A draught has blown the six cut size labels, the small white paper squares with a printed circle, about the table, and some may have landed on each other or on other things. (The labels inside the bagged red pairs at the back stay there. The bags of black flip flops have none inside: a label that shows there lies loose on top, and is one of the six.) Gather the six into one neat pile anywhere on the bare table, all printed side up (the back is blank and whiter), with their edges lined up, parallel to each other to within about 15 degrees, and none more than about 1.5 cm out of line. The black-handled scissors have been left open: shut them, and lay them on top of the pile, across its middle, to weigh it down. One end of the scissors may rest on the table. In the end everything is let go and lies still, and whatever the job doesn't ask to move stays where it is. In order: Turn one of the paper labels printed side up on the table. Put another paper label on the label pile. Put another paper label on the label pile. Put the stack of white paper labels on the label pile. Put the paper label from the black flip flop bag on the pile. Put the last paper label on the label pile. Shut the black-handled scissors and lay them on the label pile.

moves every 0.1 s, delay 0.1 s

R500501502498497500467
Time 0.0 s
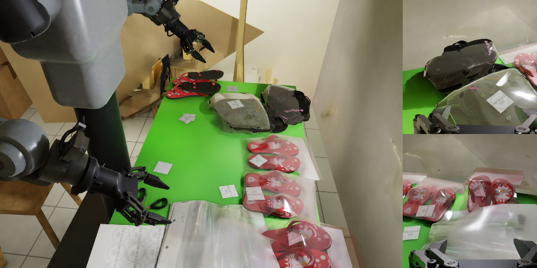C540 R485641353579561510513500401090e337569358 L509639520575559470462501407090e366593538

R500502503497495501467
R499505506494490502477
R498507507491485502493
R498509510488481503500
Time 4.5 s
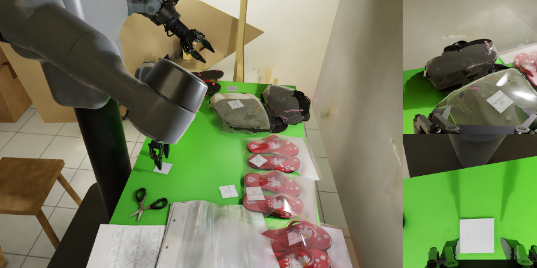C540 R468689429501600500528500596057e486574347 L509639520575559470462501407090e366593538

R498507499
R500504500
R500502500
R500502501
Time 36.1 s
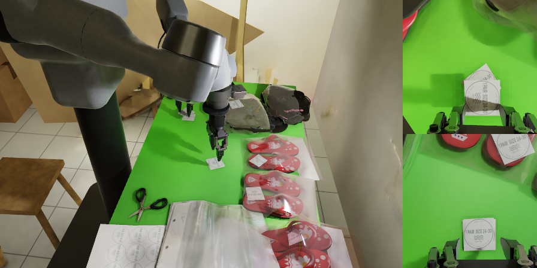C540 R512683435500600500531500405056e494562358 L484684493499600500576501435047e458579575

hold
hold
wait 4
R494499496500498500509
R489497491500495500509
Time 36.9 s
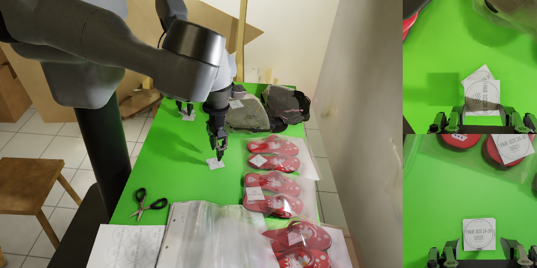C540 R511683435500600500531500405058e494562357 L484683493500600500576500435047e457579575

R477495480500490500507 L502498494500502500500
R468493472499487500500 L504496488500503500500
R457492463499484501500 L510492472500507500500
R452491459500481501500 L514490462500510500500
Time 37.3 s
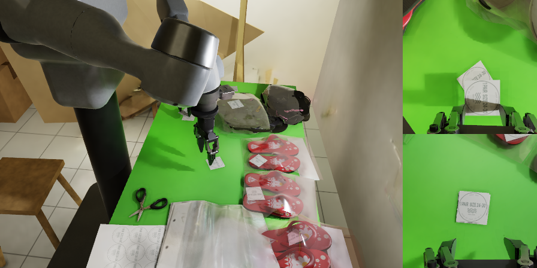C540 R501680427501600500546499411066e491558349 L485682490499600501573501432047e460582573

R449495456500481501500e481469469 L519488450499512499500
R448498456500481501500e482467475 L520488447500514499500
R450503454498480500500 L522492442499515499500
R449508455499481501500 L522497444500514499500
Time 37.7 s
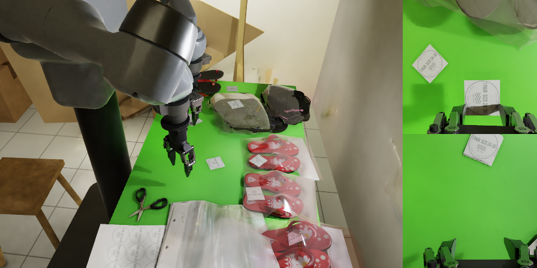C540 R482679411501600500571499429066e483549337 L491677469499600500559501419047e474593558

R450510461500484502500e484485484 L522504445500514500500e543510447
R456510465499487502500e493481494 L522509444500514500500e542504446
R471506473498490501500 L522511453501512499500
R480504483499494501500 L517511458501511499500
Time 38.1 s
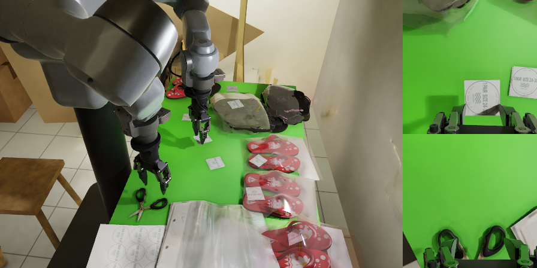C540 R465682396500600500585499448066e477544331 L499678446499600500540500408047e490599538

R490502492e511486513 L513508472501507500500
R495501497e518483521 L509505482500504500500e519487479
R500500497 L506503493e515485491
L505501499
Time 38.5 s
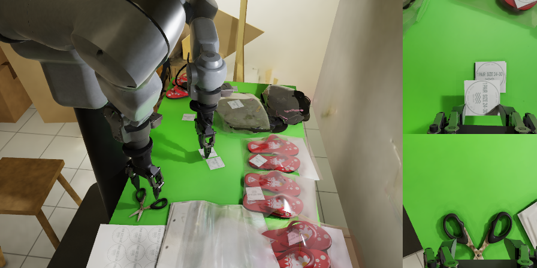C540 R461683394500600500587500450066e479540334 L503681435499600500531500405047e497598526

hold
hold
hold
hold
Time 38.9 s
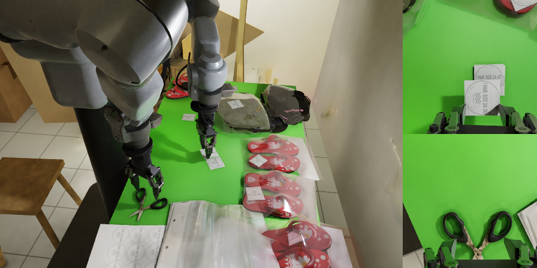C540 R461683393500600499587500451066e480540335 L503681435500600500531500405047e498597525

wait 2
L505505499
L508511498
L510515499e506494493
L511517499e507494492
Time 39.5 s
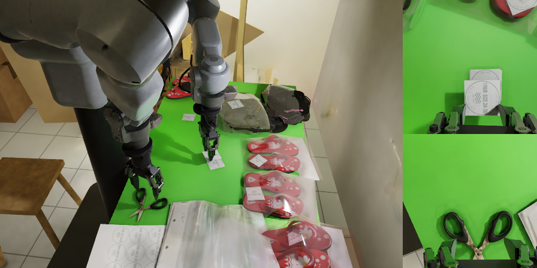C540 R461683393500600499587500451066e480539335 L506684434500600500531500405047e499597524

L510514500
L504512501
L500508501
L499505501
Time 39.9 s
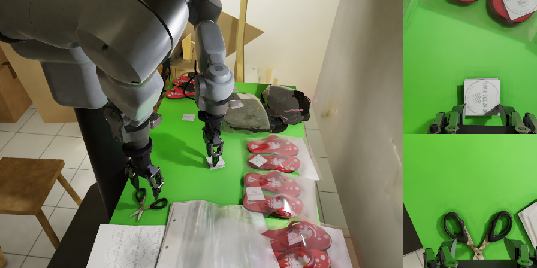C540 R461683393500600499587500451066e480539335 L509689433500600500531500405047e500596522

L499503500500501500510e504496497
L499502500500501500510e504496498
L501500501501500500508
hold
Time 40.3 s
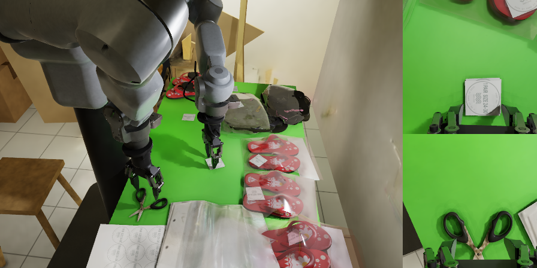C540 R461683393500600499587500451066e480539335 L508690433500600500530500405055e501595522

hold
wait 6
L500496500
L500492500
L498485506499502500500
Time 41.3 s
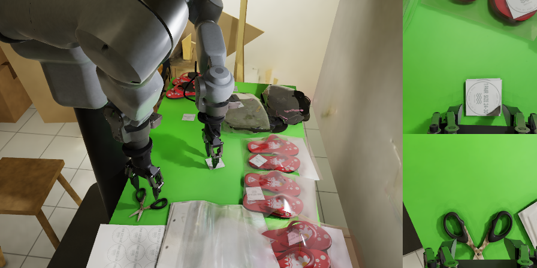C540 R461683393500600499587500451066e480539335 L508689434499600501531501405057e501594522

L496482513499503500500
L491480528500505500500
L485480538500508500500
L481484551500511500500
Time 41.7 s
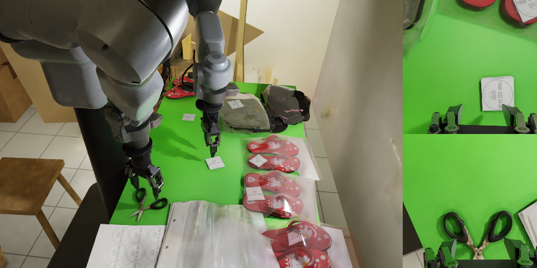C540 R461683393500600499587500451066e480539335 L507682442500600501526501403057e500590531

L477488558500512500500
L476493561499512500500
L475497560499512500500
L475503561500512501500
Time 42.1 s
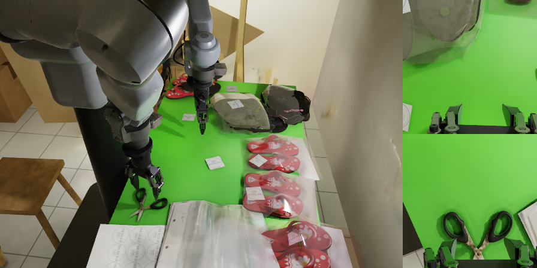C540 R461683393500600499587500451066e480539335 L499678466501600501509500400057e490581553

L475507560500512501500
L477509554500510501500
L477509547500508501500
L484507532500506501500
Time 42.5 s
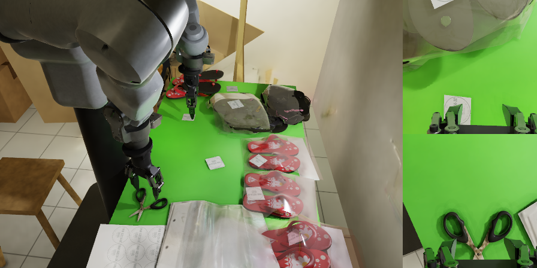C540 R461683393500600499587500451066e480539335 L492681490501600500493501400057e475571570

L487505522500504501500
L493502509
L494501503
L497500498
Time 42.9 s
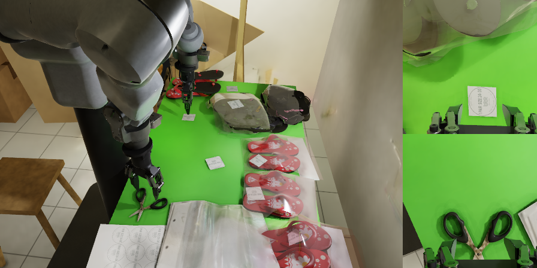C540 R461683393500600499587500451066e480539335 L488683498501600501489501401057e468567575

L497500499
L497500499
L497500499
L498500499
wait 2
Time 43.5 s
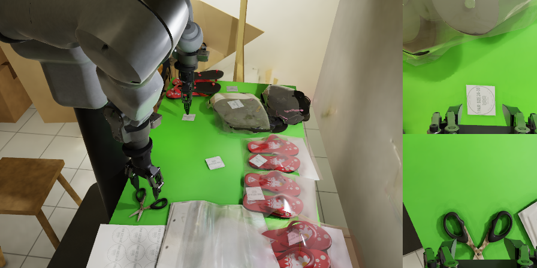C540 R461683393500600499587500451066e480539335 L488683498501600500488500401057e468568575

L499505501
L499510501500499501500
L499514502
L501515501501498500500
L500513501
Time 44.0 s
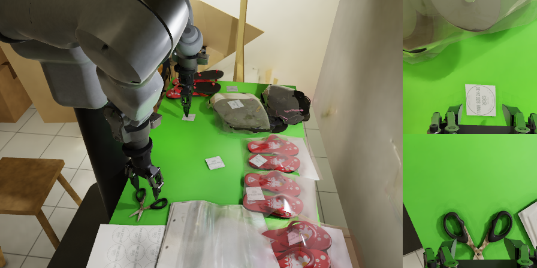C540 R461683393500600499587500451066e480539335 L487687498500600500489500401057e468569574

L501511501
L501508501
L501505501
L502503500
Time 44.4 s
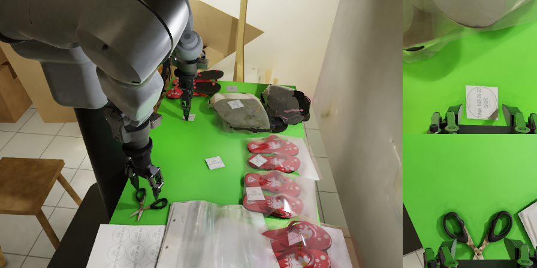C540 R461683393500600499587500451066e480539335 L487690498500600501490501401057e470571573

L502502500
hold
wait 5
L500502500
L500503500
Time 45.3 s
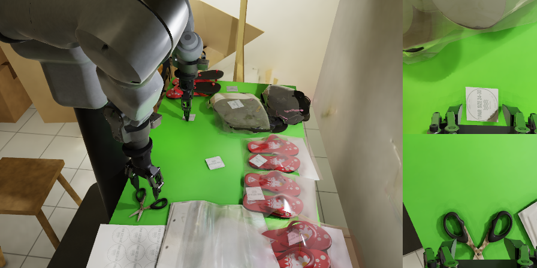C540 R461683393500600499587500451066e480539335 L487691498500600501490501401057e470571573

L500502500500499500483
L500501500500499500483
L500501502500500500488
L500499502
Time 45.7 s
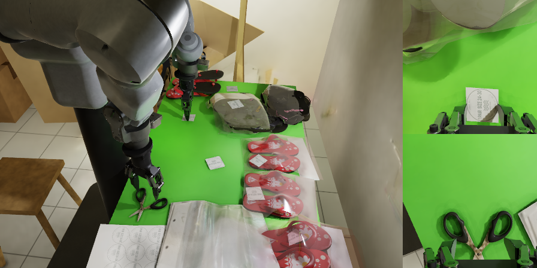C540 R461683393500600499587500451066e480539335 L487691498500600500490500400043e470571573

L499499502
L500499502
L500496501
L500493501
L500487501
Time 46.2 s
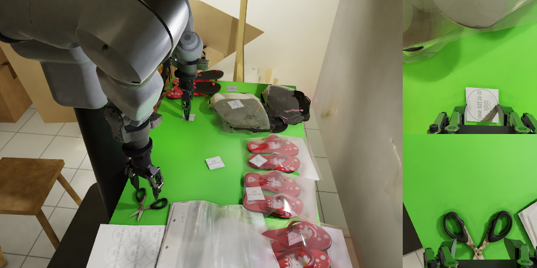C540 R461683393500600499587500451066e480539335 L487691498500600500490500400043e470571573

L501481501
L502482500
L502485499
L501491500
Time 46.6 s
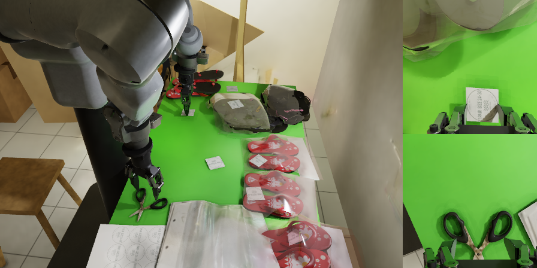C540 R461683393500600499587500451066e480539335 L487685498500600501490501400043e468568574

L501496500
L501498501
L501498501
L501498501
L501498501
hold
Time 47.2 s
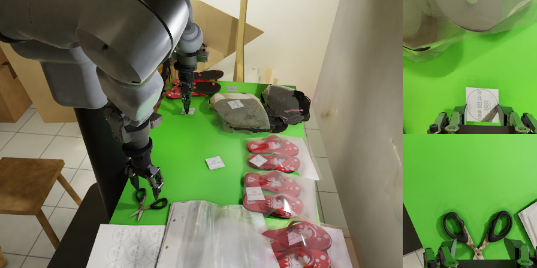C540 R461683393500600499587500451066e480539335 L487683498500600500490500400043e468568575

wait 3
L502498493500498500500
L504496486500497500500
L510493469499495500500
L513490459500492500500
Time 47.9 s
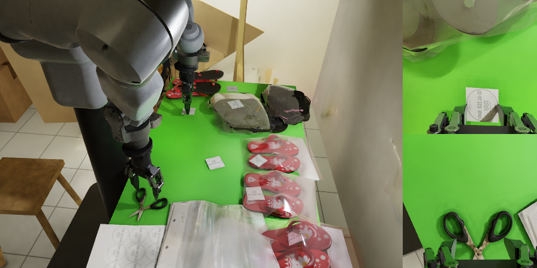C540 R461683393500600499587500451066e480539335 L488682494499600501494501400043e471570572

L519488448500490499500
L521487441499489499500
L522491438499488499500e536528456
L522497439500488499500e533529451
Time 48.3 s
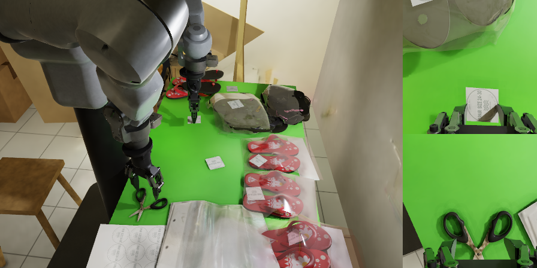C540 R461683393500600499587500451066e480539335 L495677473499600501510501401043e485578559

L519505439500487500500
L520509439500487500500
L518511447500489500500
L516511454500490500500
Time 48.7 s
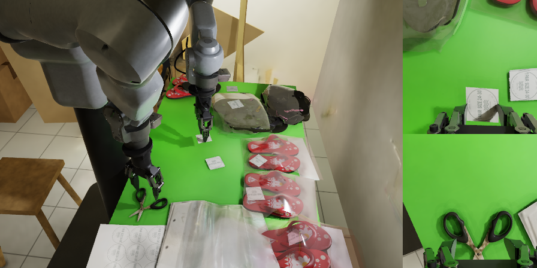C540 R461683393500600499587500451066e480539335 L503678447500600500528500404043e497588538

L511510469501492500500
L507507479500495500500
L503504491
L501502496e504497495
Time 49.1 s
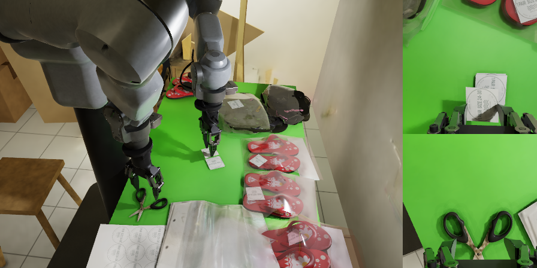C540 R461683393500600499587500451066e480539335 L507681436500600500536500407043e501593526

L499501498e504496497
hold
hold
hold
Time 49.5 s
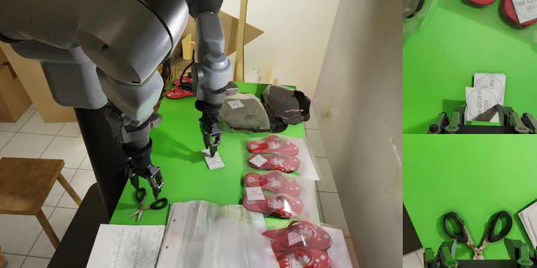C540 R461683393500600499587500451066e480539335 L507681436500600500537500407043e502592525

hold
hold
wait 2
L504506499
L507511498
